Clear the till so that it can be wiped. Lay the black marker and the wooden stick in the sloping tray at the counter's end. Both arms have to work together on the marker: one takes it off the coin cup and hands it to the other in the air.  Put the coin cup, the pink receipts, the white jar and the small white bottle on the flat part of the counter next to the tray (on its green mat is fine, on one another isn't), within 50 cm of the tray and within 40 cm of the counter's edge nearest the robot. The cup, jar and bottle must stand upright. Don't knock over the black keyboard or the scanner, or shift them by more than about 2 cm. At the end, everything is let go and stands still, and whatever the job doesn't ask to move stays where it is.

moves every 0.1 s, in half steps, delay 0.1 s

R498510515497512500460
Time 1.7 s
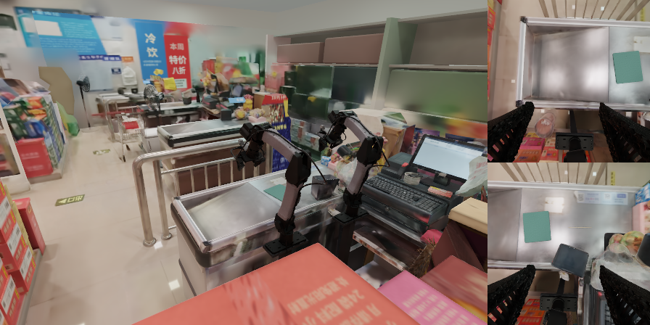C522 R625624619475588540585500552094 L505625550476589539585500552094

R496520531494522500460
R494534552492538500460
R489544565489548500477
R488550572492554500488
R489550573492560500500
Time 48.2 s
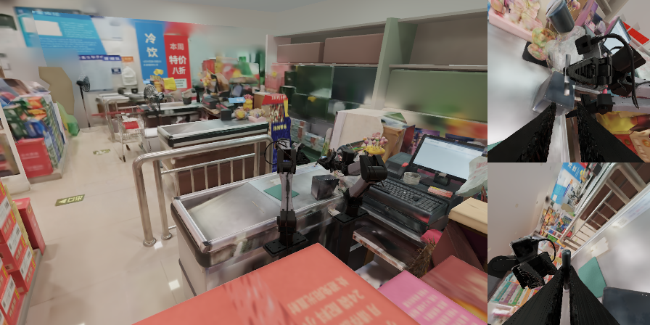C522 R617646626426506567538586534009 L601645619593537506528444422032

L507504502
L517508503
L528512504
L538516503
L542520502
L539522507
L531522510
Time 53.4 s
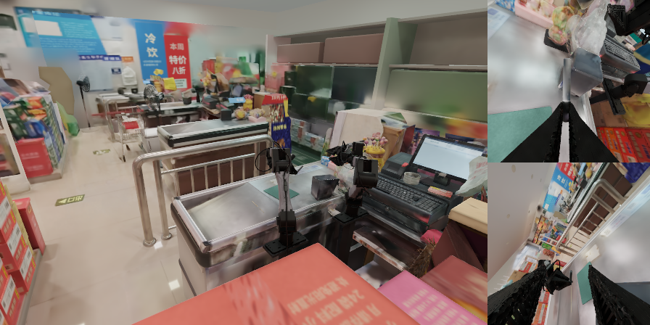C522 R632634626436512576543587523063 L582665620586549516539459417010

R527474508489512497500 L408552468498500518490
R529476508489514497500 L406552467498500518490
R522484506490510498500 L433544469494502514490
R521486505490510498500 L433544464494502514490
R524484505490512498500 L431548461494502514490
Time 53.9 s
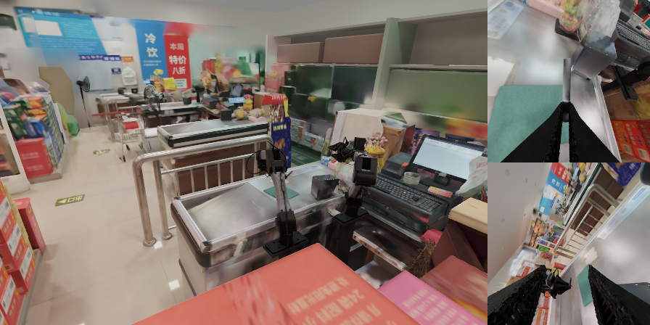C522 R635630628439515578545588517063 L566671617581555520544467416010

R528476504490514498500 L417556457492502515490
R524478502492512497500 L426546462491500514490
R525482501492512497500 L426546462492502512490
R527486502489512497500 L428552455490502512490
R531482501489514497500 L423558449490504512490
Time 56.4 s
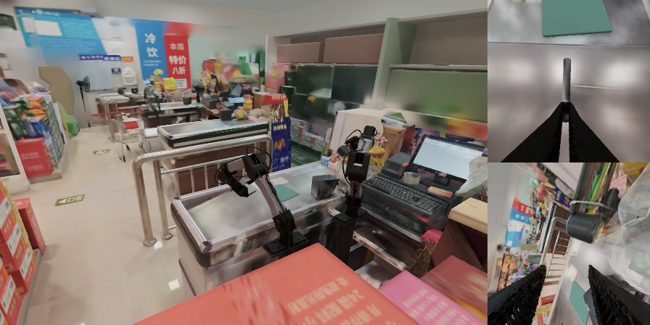C522 R662624628483540590547584472063 L506692597555576533552500414010

R517492486494510497500 L489554459482502495490
R516492488494510497500 L486552461483502494490
R516492488494508497500 L486554461483502494490
R515490489496508498500 L490552463483500494490
R512490489496506498500 L494548467483500494490
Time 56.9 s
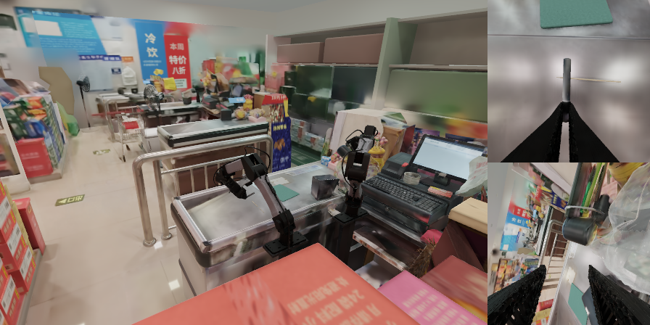C522 R664625627487542590547583468063 L503694594554577533551500414010

R507490490 L500544470483502494490
R505490490 L502544470483502491490
R505490490 L502544470483502491490
R505488490 L502542470483500491490
R504490493 L502536473485500492490
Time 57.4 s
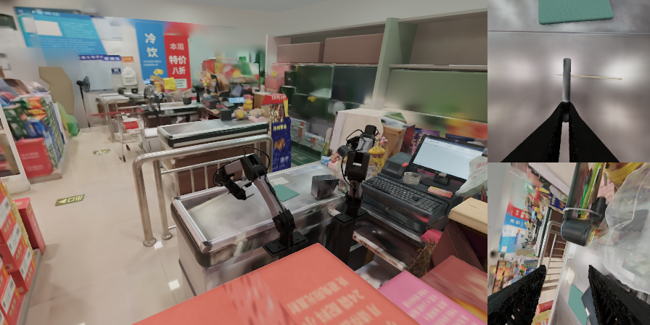C522 R665624627489543590546582467063 L502695594554577533551500414010

R502496496 L502518479487500495490
L505504485492500497490
L506498492494500497490
L504496496
L503498500
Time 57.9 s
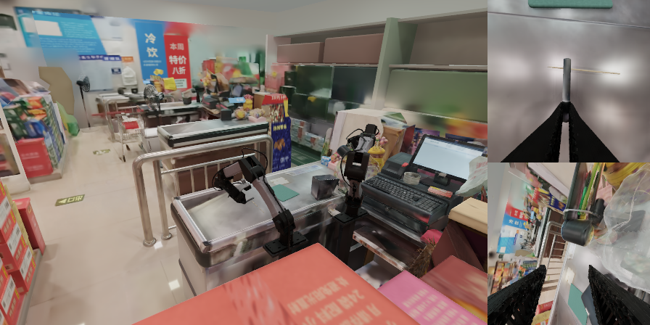C522 R666623626490544589546582465063 L502700590556578527551493414010

hold
hold
hold
R519502494499510499500 L475510488503500503490
R537506487493520498500 L451522474505500509490
R553508481489528497500 L429532462507500513490
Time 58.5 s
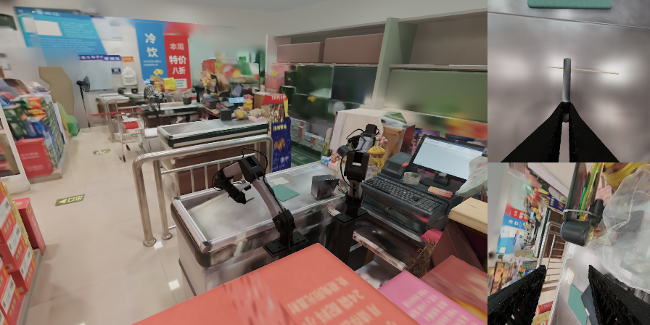C522 R667624626491544589546581464063 L501700590556578527551493414010

R539506483490522498500 L443526468505500512490
R549514476487528498500 L447536473507502513490
R562522470482536498500 L450546478508504514490
R553520472485530498500 L461540487509504513490
R558520468483534499500 L475542496508504512490
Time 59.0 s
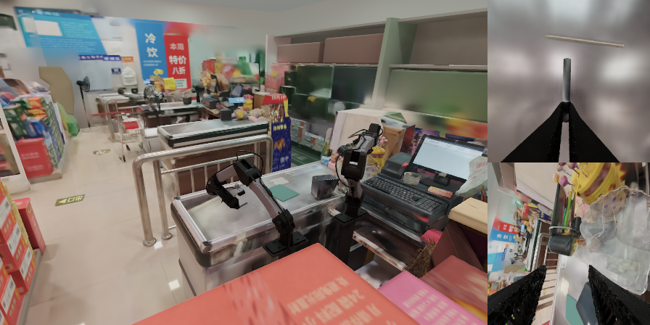C522 R677625622509550586540577451063 L491705582553580529553496415010

R565524461482538498500 L487540504507504510490
R552518468485532498500 L496534507504504507490
R558520462483536499500 L500530506504502504490
R562522456483538499500 L501522504
R555518462486534499500 L500516506504502504490
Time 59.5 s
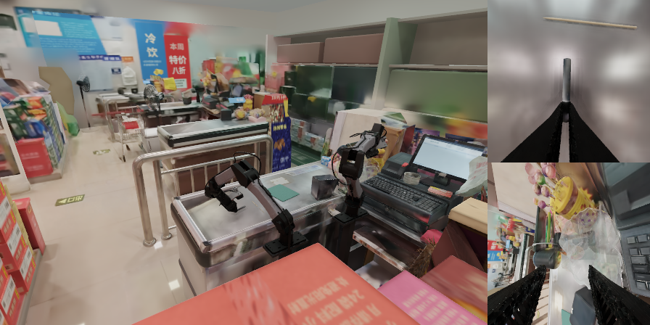C522 R688628616527557577531571437063 L489709582551581530552498415010

R557520455484536501500 L501514504504502504490
R560520453483540499500 L501514504
R551516458486536499500 L501510504
R556518451486538499500 L498504504
R561518446483542499500 L497500503
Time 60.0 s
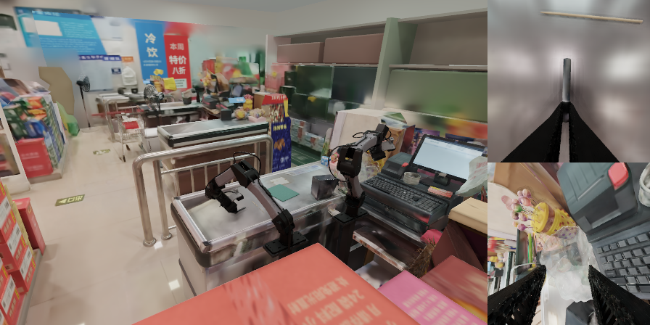C522 R698630609542563565519564425063 L489711582550581530552500415010

R554516452487538501500
R554516450486538499500
R557518441485542498500
R549514447486538499500
R552516444486540499500 L500496500500500500519
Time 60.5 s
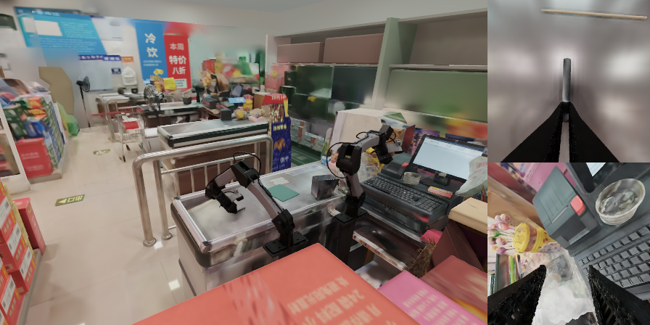C522 R708633600555568548504556417063 L488712582549581531552501415010

R555516438485542498500 L500496500500500500519
R547514445487538498500 L500496500500500500515
R550512440486540497500
R555510435486544494500
R549508444489540494500
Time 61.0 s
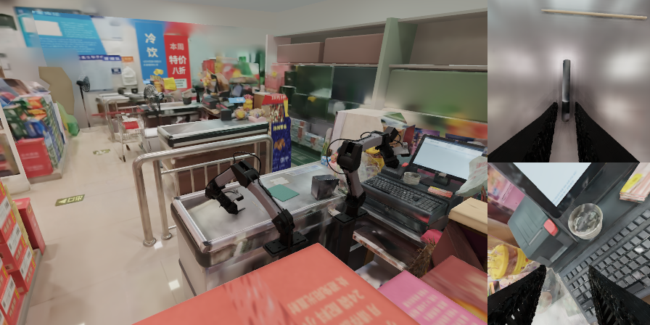C522 R718637590565572526484546413063 L488712582549581531552501415028

R553508440489542494500 L496488498
R558506436488544492500 L493478496
R553502442490540490500 L493476496
R556504443489540488500 L489460494497498500500
R560504438488544487500 L482444489
